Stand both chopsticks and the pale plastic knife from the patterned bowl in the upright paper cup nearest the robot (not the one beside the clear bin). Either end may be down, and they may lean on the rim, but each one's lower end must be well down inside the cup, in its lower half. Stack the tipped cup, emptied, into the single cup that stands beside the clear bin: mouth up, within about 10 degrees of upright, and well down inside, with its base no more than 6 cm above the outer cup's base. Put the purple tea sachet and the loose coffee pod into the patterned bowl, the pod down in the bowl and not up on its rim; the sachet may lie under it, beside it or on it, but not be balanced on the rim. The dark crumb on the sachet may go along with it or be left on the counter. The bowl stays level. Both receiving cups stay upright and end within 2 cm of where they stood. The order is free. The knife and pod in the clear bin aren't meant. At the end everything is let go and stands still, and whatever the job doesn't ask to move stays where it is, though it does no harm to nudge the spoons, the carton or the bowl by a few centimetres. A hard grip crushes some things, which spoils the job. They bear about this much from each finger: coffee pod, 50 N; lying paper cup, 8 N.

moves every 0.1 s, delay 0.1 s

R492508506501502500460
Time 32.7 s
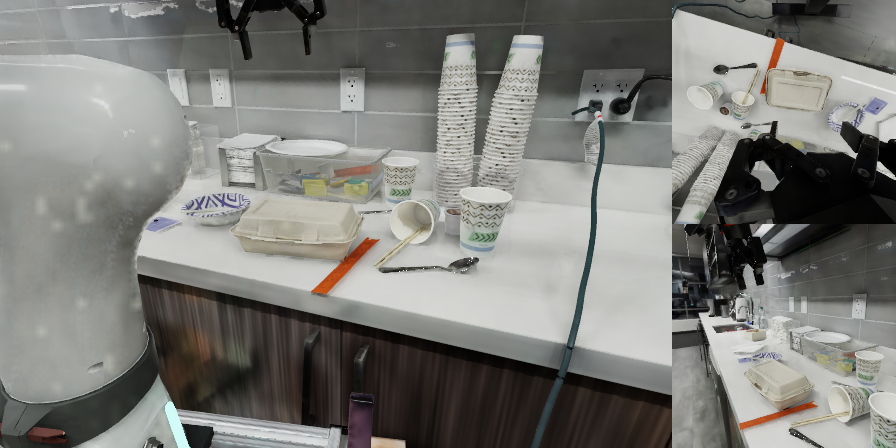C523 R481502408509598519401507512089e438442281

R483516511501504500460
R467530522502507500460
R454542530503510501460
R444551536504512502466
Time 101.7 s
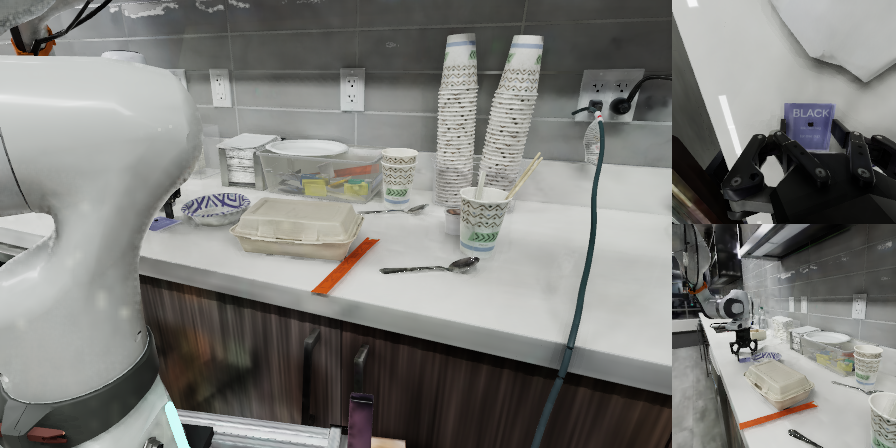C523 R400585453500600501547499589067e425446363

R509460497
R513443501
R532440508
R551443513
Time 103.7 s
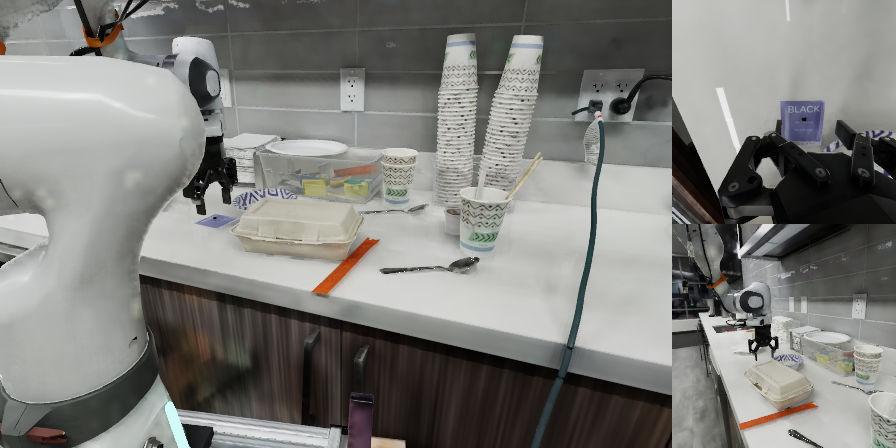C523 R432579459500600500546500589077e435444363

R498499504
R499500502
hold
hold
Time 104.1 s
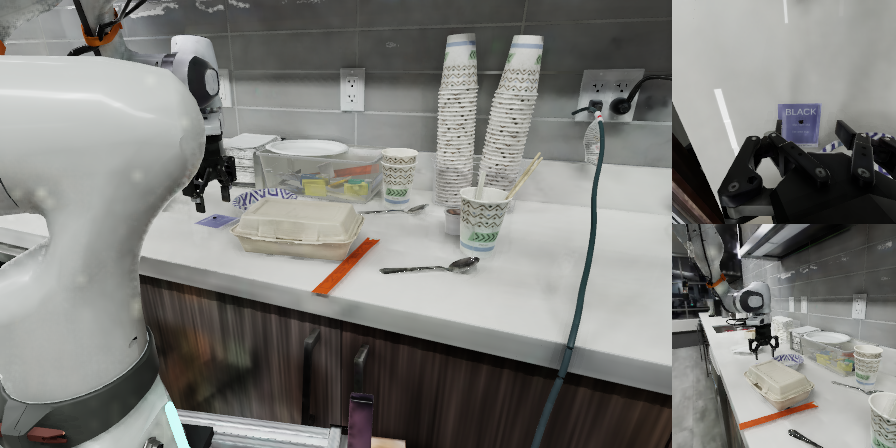C523 R431578460500600501546499589077e434444363

hold
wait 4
R498507497499499499500
R496514494498497499500
R496519494498497499500
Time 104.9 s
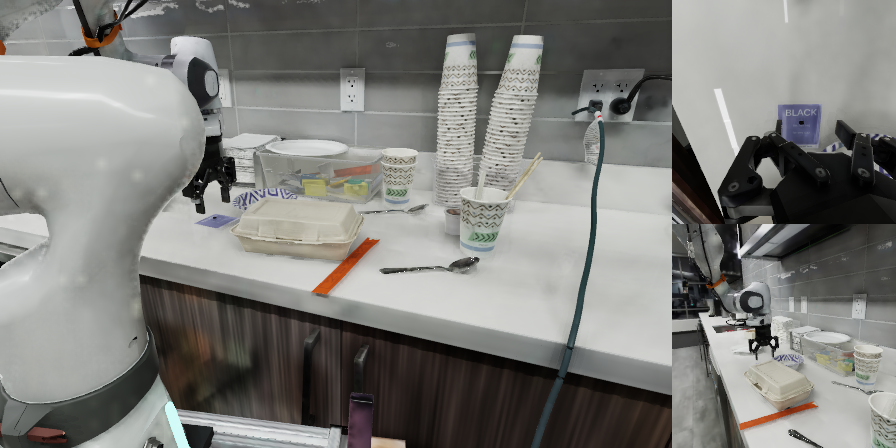C523 R431579460500600500546500589077e434444364

R497521495
R498516497
R499510498
R499504499
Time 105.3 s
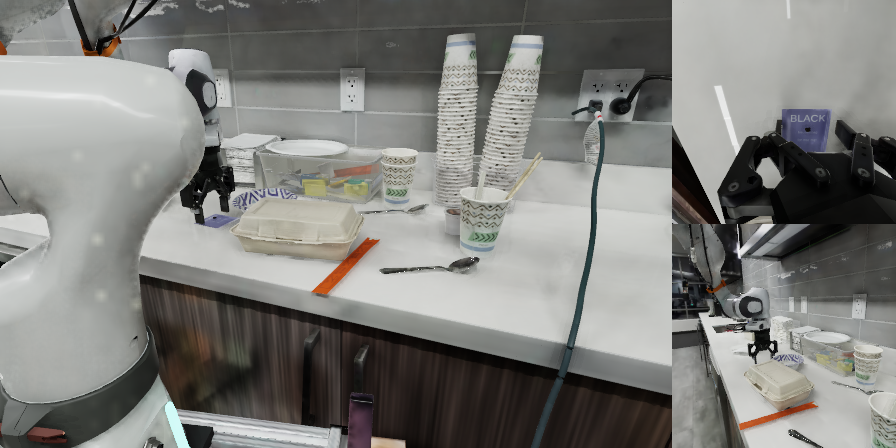C523 R431585459501600499545500589077e432446366

R498500499
R498499499
R498499499
R498499499
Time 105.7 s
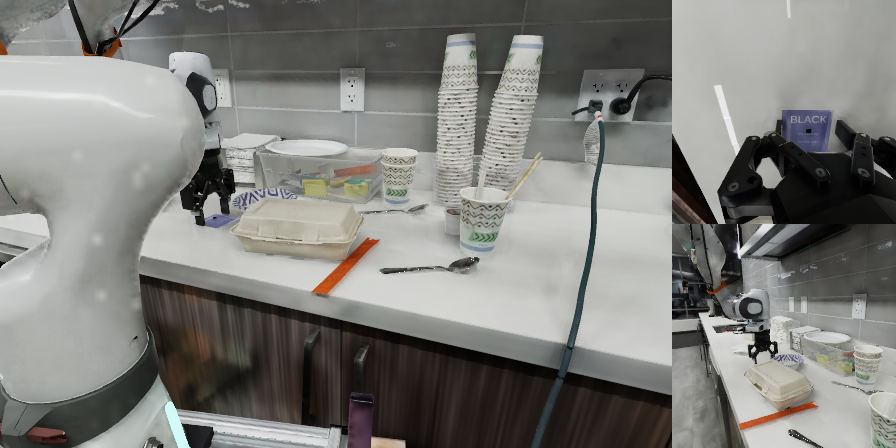C523 R431585459501600499544500590077e432446367

hold
hold
hold
R501499499
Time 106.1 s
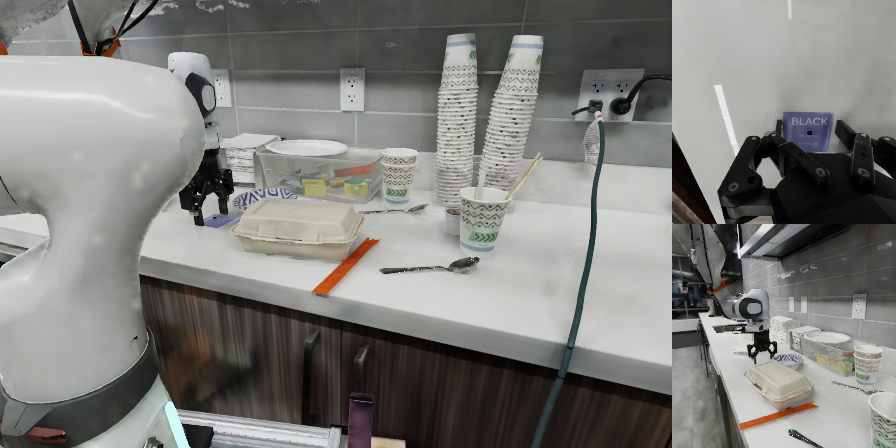C523 R430586458501600499543501590077e432446367

hold
hold
hold
R500498499
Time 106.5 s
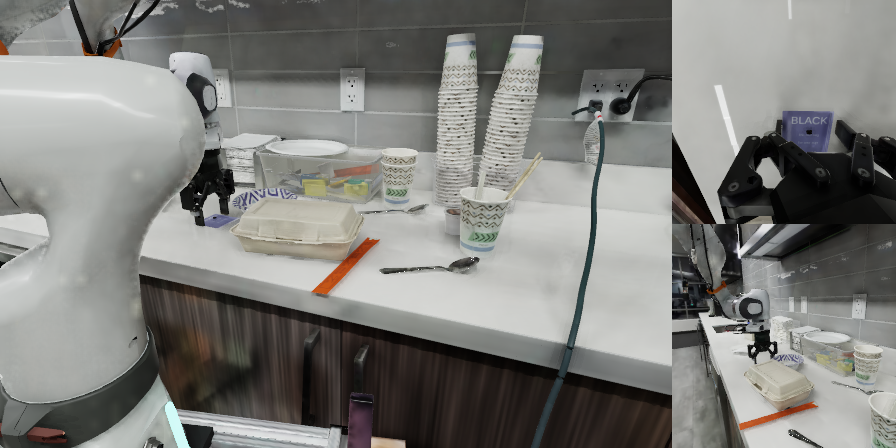C523 R430586459501600499544501590077e432446367

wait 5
R500500498
R500501498
R500501498
hold
hold
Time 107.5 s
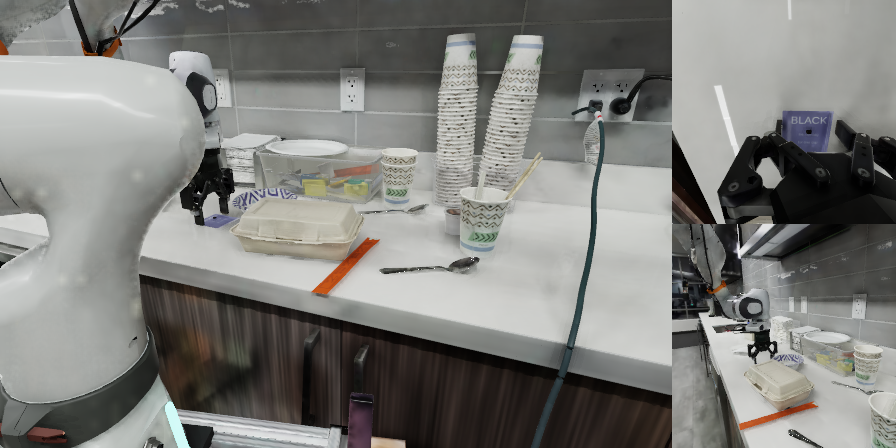C523 R430585458501600499544501590077e433446366

hold
hold
R500499500500500500460
R500499500500500500460
R500500500500500500460
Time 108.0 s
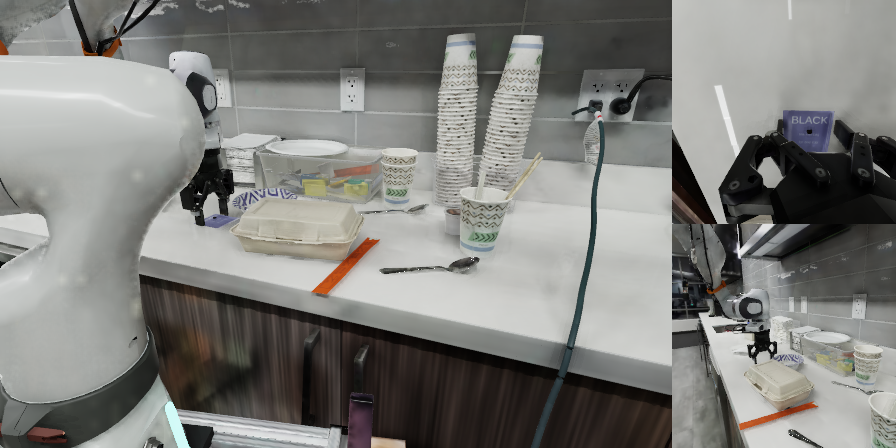C523 R430585458501600499544501590071e433446366

R500501499500500500460
R500501499500500500460
R500501500500500500460
hold
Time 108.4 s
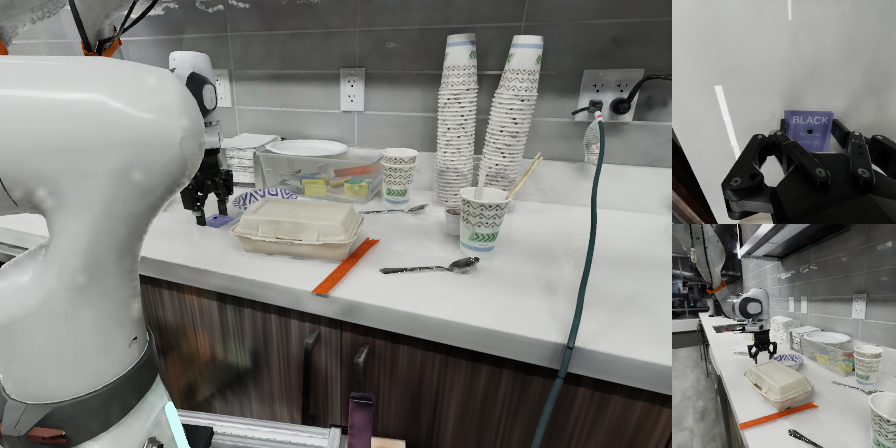C523 R430585458501600499544501590067e433446366

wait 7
R492495495
R484490490
R481475488
R481460487
R496447493
R512439498
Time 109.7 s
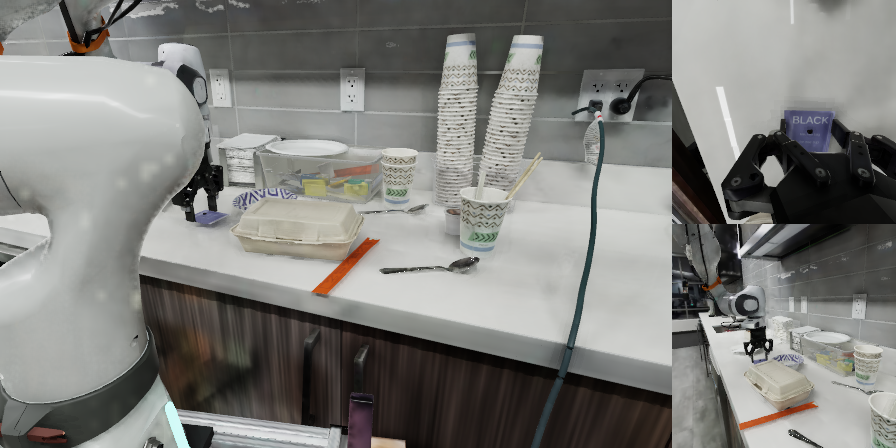C523 R425580456499600499542501591067e433444362

R540452510500502498490
R561468521500502497490
R575485530499502497490
R582496535498501497490
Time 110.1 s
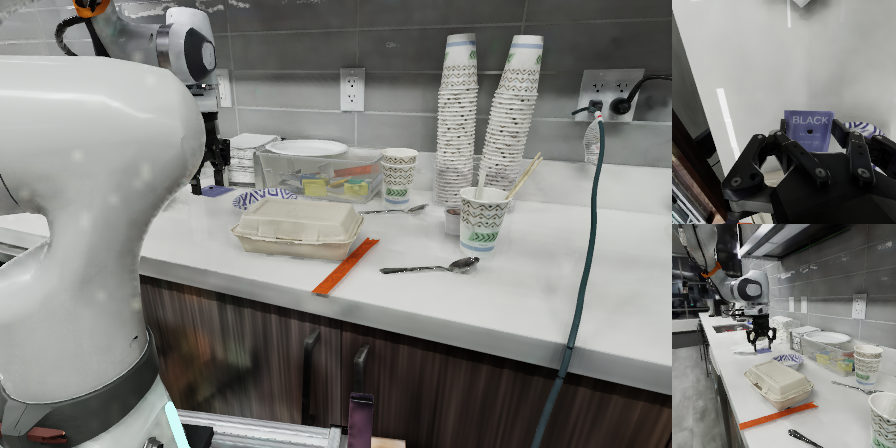C523 R433566459498600501544500590067e438440356

R571513534498500497490
R557527533498500498490
R533534525498499498490
R517536520
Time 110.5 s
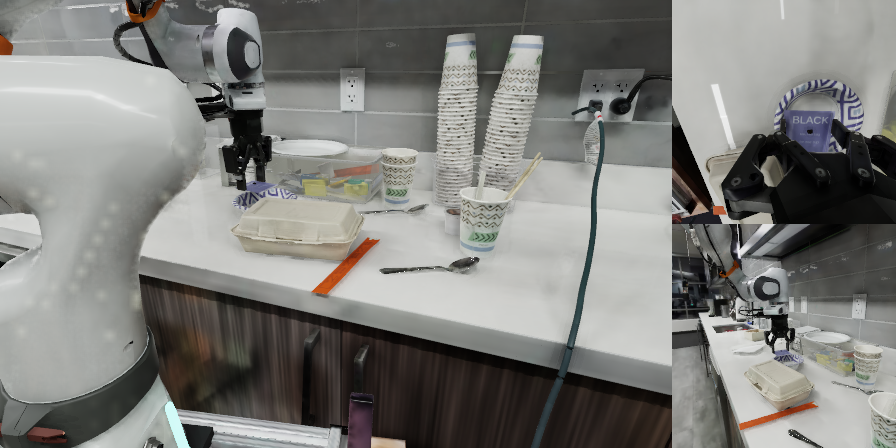C523 R454568465499600501544500590067e441443362

R506531517
R502525514
R501515513
R502508512
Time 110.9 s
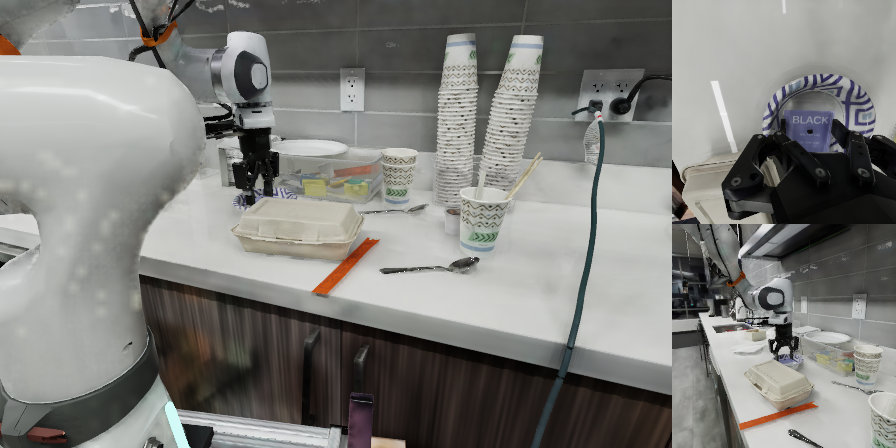C523 R457577467500600499544501590067e440447368

R502504512
R502503511
R502503511
R502503510
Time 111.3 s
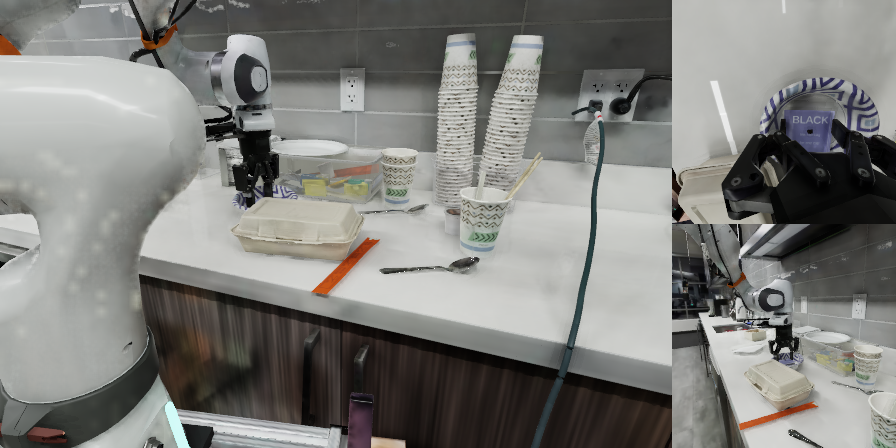C523 R457578467500600499543501590067e439448369

R502503509
R502503506
R502502504
hold
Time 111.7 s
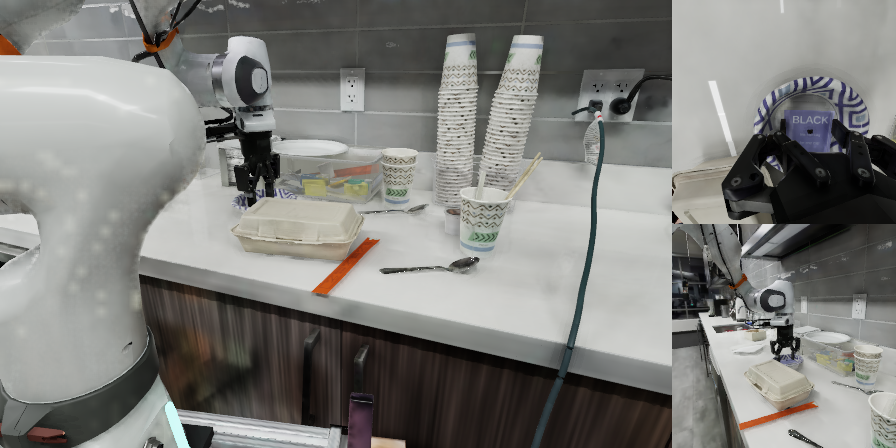C523 R457579470501600500543500590067e439449371

hold
R500498499
R499498498
R499498498
R499498498
R499498498
R499498498
R499498498
R499498498
R499498498
R500498498
R500499498
R500499498
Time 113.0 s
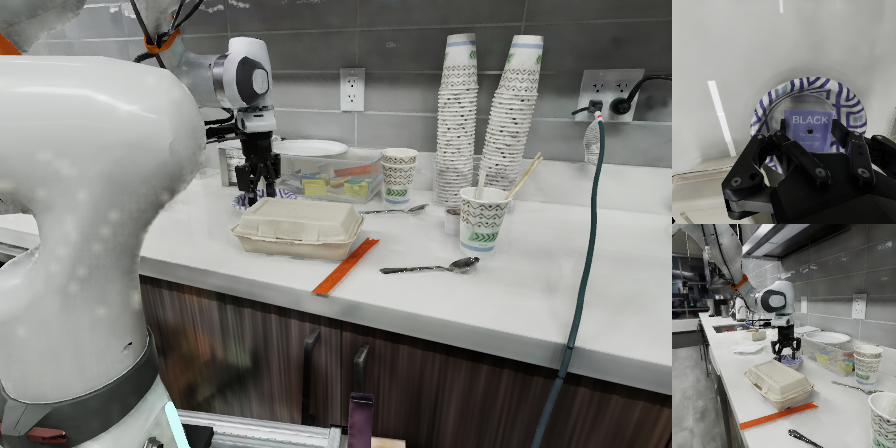C523 R457579470501600500543500590067e439449371

R500500497
R500500497
R500500497
R500500498
hold
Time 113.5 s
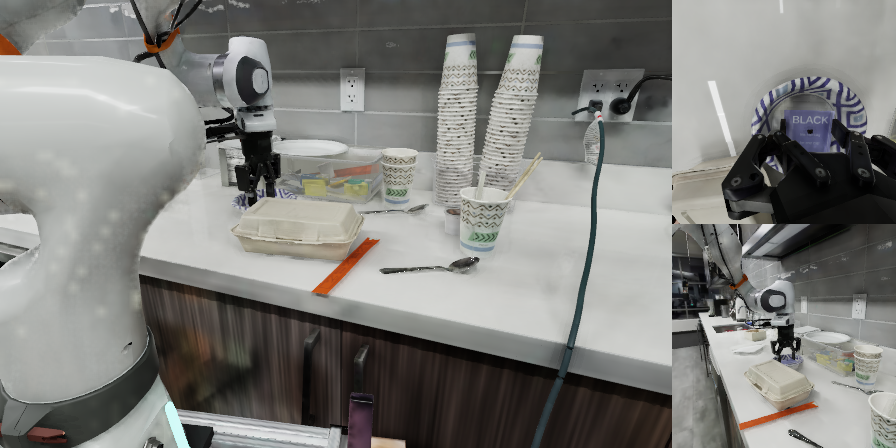C523 R457578470501600500543500590067e439449371

hold
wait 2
R500500500499500500514
R500500500499500500510
R500500500499500500510
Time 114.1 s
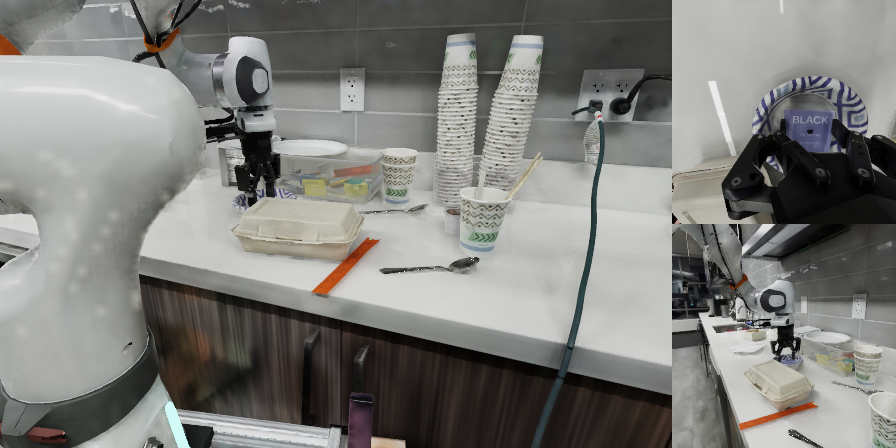C523 R457578470501600500543500590070e439449371

R500500501500500500505
hold
hold
hold
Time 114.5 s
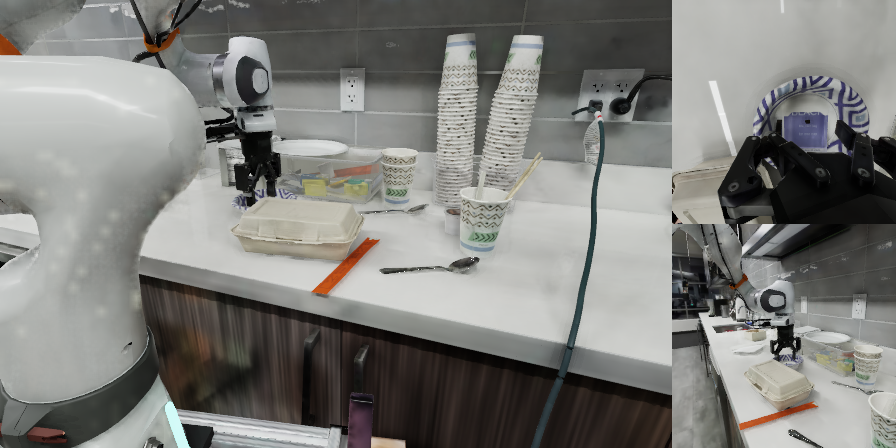C523 R457579470501600499543500590078e439448371

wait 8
R500488500
R500475500
R505454498
R511438496499501499500
R536441488498504497500
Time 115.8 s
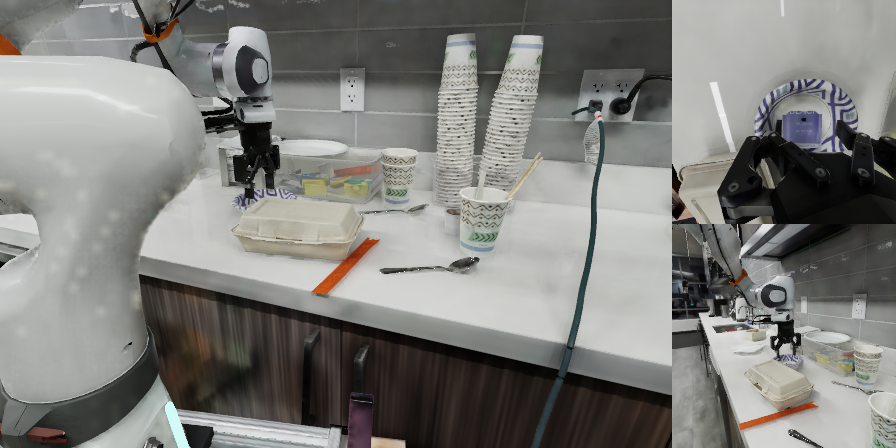C523 R457569471499600499543501590078e441446367

R557451481498506496500
R575472475498508495500
R584489472497509495500
R586499471496508495500
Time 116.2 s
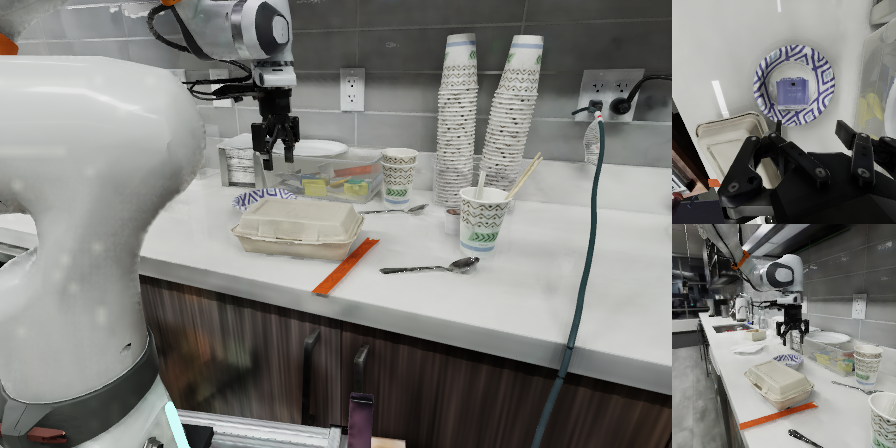C523 R476556466501600499549501587078e445442361

R585504471496507494500
R583504473496507494500
R583504475496507494500
R584505476496507494500
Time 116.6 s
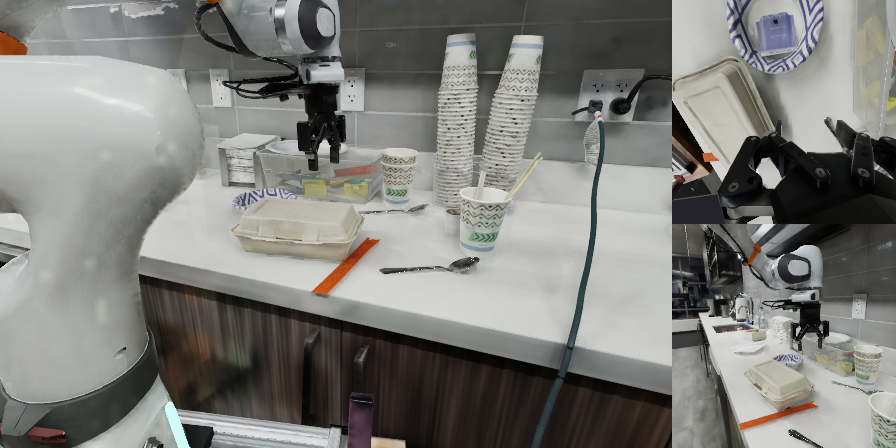C523 R498556459503600497556501583078e450442361

R586504478495507494500
R588504480495506494500
R588504481495506494500
R588509483495507494500
